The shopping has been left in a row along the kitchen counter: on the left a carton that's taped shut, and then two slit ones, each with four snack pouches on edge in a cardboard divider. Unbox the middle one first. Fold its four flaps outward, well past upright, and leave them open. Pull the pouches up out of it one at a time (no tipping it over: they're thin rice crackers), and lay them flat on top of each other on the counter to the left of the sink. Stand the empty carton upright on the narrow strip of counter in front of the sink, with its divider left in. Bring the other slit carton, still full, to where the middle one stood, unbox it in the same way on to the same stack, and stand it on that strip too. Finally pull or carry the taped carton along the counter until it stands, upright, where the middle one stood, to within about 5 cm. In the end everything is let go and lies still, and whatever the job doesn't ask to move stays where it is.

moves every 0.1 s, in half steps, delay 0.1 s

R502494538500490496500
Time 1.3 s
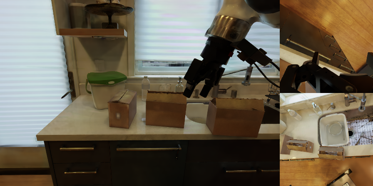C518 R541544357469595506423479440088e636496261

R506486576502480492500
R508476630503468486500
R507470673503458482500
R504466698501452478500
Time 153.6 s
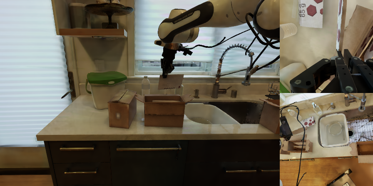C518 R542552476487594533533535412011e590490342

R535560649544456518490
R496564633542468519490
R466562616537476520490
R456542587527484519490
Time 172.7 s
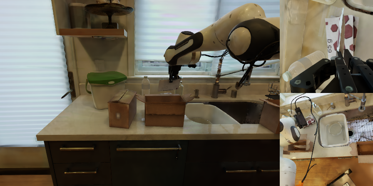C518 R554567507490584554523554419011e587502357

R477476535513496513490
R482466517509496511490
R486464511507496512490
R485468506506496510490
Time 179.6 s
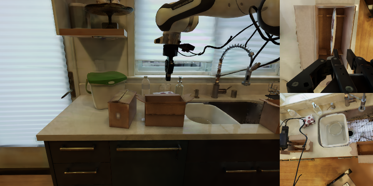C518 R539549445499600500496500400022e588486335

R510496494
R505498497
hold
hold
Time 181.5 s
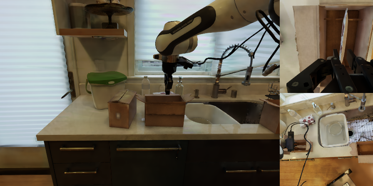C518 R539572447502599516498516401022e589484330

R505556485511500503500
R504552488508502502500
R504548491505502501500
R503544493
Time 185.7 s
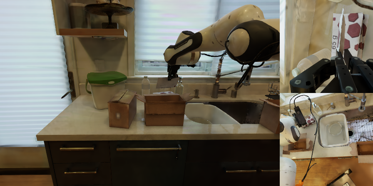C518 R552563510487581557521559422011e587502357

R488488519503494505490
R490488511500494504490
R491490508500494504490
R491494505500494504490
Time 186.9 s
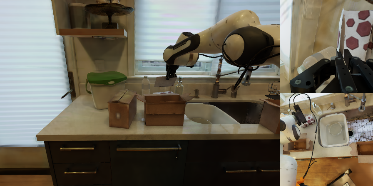C518 R551562512484580558522560424011e587505360

hold
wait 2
R500518500500502500490
R500536500500504500490
R500550500
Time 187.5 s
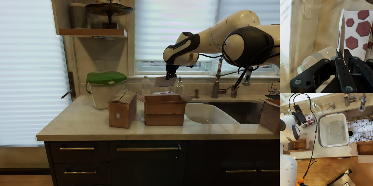C518 R551563512484580558523560423011e587505360

R499558503500506500490
R499554503503506501490
R499548503504506502490
R498532501504506502490
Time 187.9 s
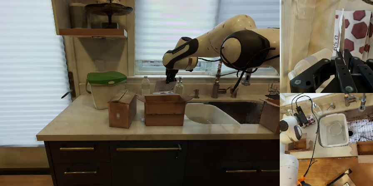C518 R551571513484581556523558422011e586507362

R497518499504506502490
R496506498504506502517
R496500498504504502517
R496500498504504502517
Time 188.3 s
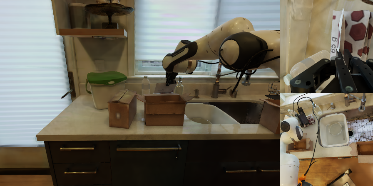C518 R551573513485581556522558422019e586508362

R496500498504504502508
R499514487
R502528476
R507538465
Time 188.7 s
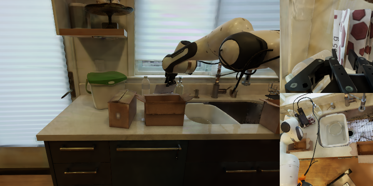C518 R550574513484580558520560423028e586508362

R512540458
R511538463
R509536472
R503526489
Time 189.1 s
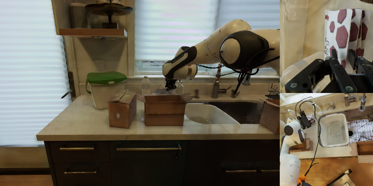C518 R551582510485580558520560423028e586507362

R497518507
R493510520
R492510533
R496502516
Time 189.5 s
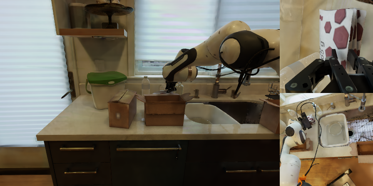C518 R551584510485580558520560422028e586507362

R502494496
R507476477
R511456463
R511418444497502499500
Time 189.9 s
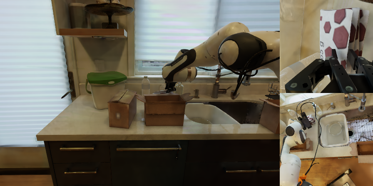C518 R551583510485580558520560423028e586506361

R512386430495502499500
R504388402476506495500
R497404378459510490500
R491430361445516486500
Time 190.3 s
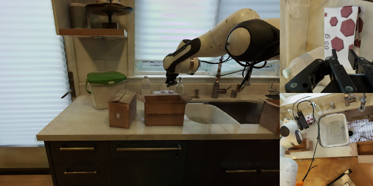C518 R550568501485583553518555418028e587499354

R486448359441520484500
R484448356437526484500
R483442354436530482500
R490434366444530484507
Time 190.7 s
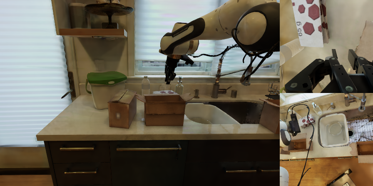C518 R544561478492597524511525404028e586494348

R495428382451528485507
R503438412465524488508
R507450438475518489500
R511470468486512492500
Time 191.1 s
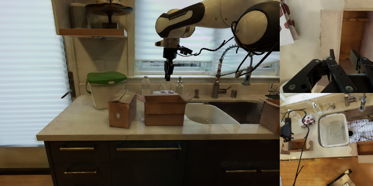C518 R541551461498600504501504400038e584494347

R511484487491508493500
R511494498495506496500
R510496501497504495500
R509498504498504497500
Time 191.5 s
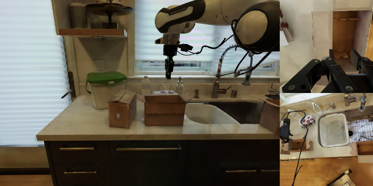C518 R541550459499600501498501400038e584494347

R509496504
R508496505
R506498506
R503498505
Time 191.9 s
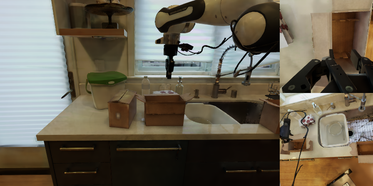C518 R542549459499600500497500400038e584494347

R501500502
hold
hold
hold
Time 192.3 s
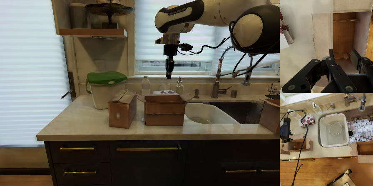C518 R542549460500600500497500400038e583495348

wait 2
R496520505499498498500
R487542510
R474578518499494498500
R462606530502492499500
R461614532503490501500
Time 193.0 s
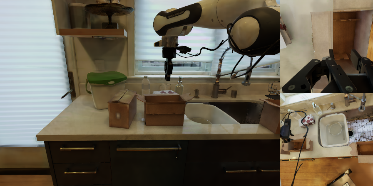C518 R540556461501600499498499400038e582497350

R467608527503490501500
R478592518503492501500
R488578512504494502500
R496570505504494502500
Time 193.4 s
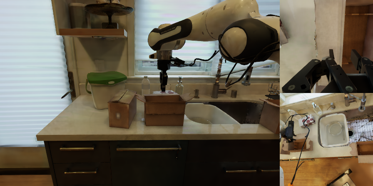C518 R535572464502600498499498400038e579501353

R498570501504494502500
R499566498504494502500
R499562498502494503500
R500542496502494503488
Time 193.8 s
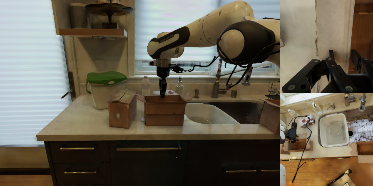C518 R536581465502600499499499400038e578502354

R499524494502494503488
R498512492504494502477
R497504488504494502486
R497502488504494502475
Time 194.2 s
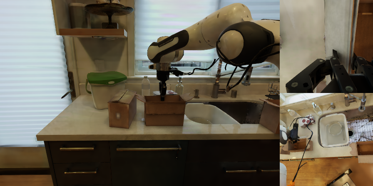C518 R535584464502600498499498400016e578502354

R499502487504494502484
R501500486504494502488
R502498487504494502494
R502498487502494503495
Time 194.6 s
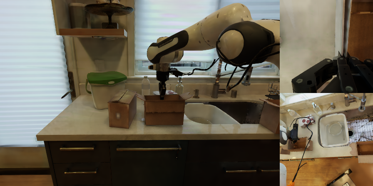C518 R535585464502600499500499400005e578502354

R502498487502494503495
R502498487502494503495
R504498488
R506500487
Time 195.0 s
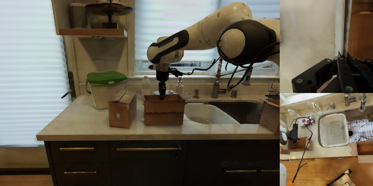C518 R534584464501600500501500400005e579501353

R507502491
R507504496
R503504501
R499504503
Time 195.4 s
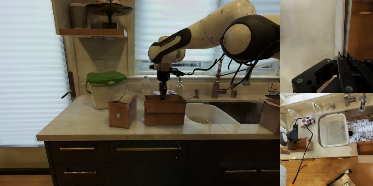C518 R536584462500600499502499400005e580499352

R498502504
R498502504
R498502504
R498502504
R498502504
R498502504
R498502504
R498502504
R499482503504502500495
R499462503507502500495
R523452496509502499495
R545446485509502499495
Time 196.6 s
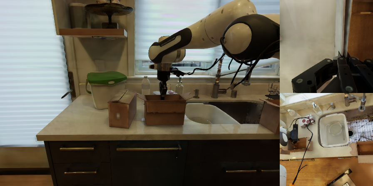C518 R536582463500600502503502400005e581498351

R587458469
R623474457
R647486445
R657492439
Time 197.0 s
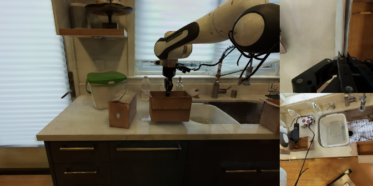C518 R549577462501600504501504400005e585493346

R656494433
R650494431
R646494432
R644492433
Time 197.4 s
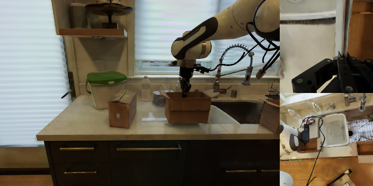C518 R571577456501600504501504400005e593487338

R643492436
R643492436
R642492438
R641492439
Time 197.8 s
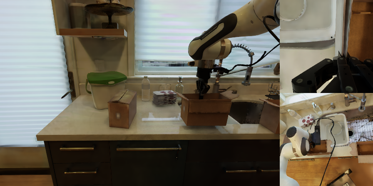C518 R593577449501600504501503400005e599483331

R617500446
R595506453501500502495
R555518463
R526528473
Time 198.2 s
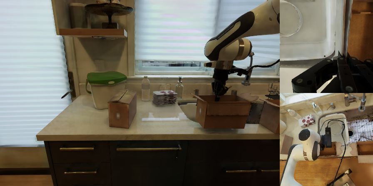C518 R610579443501600503500503400005e602481326

R508532481
R501532486
R501520490
R500510493
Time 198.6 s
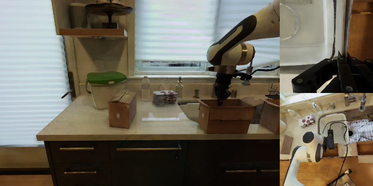C518 R611584442501600503501503400005e603481326

R501502497504500502514
R501500497502500503509
R500498500501500502521
R500498500501500502512
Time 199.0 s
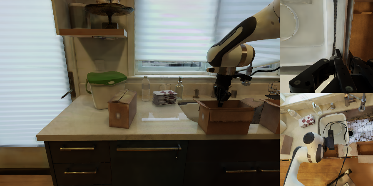C518 R611584442501600504501504400015e603481326

R500496500501500502510
hold
hold
hold
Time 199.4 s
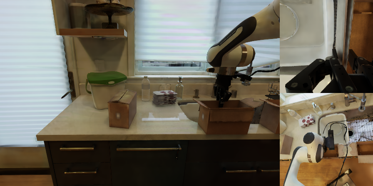C518 R611584442501600504501504400027e603481326

hold
hold
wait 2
R497498499
R496498498
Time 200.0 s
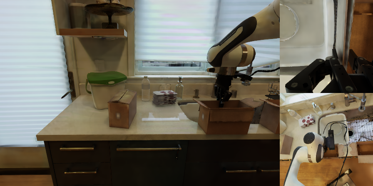C518 R611584442501600504501504400027e603481326

R496498498
R496498498
hold
hold
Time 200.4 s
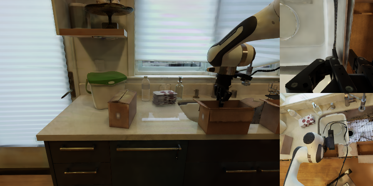C518 R611584442501600504501504400027e603481325

hold
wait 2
R500474500
R500448500
R498410501
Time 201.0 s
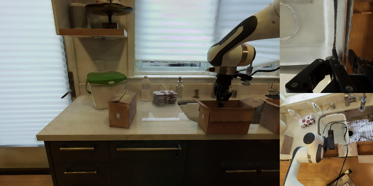C518 R611583442500600505501505400027e603480324

R496382500
R469378502
R444388503
R398402505
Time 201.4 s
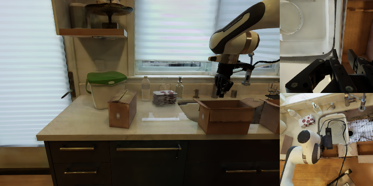C518 R607566442498600506502506400027e604479320

R364412507497504495500
R340418509496504493505
R333420509496504493505
R330432508495506491513
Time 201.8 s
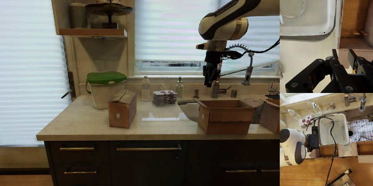C518 R583553441497600506504506400031e601479318

R330444511493508492508
R327464515492508491518
R325478518492508491511
R319488520492508491520
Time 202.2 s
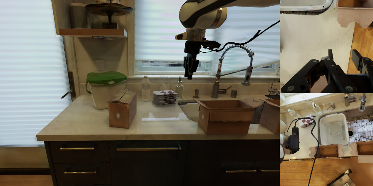C518 R556544439496600505504505400050e596480322

R317492521492508491512
R315492522493508492522
R315490522493508492514
R323490524495508491521
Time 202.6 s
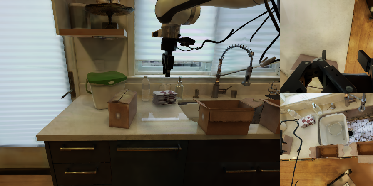C518 R527541437497600503505503400068e586485330

R329492525495508491515
R357496530495508491512
R382502533498510492505
R431508537499510491500
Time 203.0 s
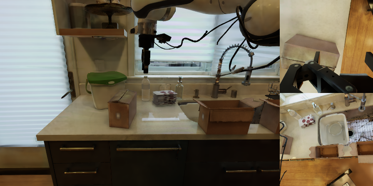C518 R503538435497600500505500400088e575493340

R469512537499510491500
R495512535500510493500
R507510531500510493500
R510510524500510493500
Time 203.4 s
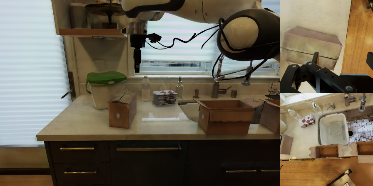C518 R497538437497600499505500400088e570500346

R512512521500510493500
R507510519501508495500
R502504515
R499496510
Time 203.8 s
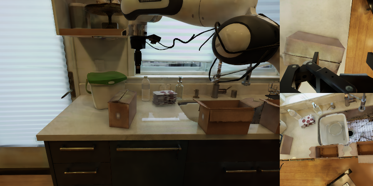C518 R499541439501600499501499400088e568502348

R498492504
R499490498
R500494496
R500498496
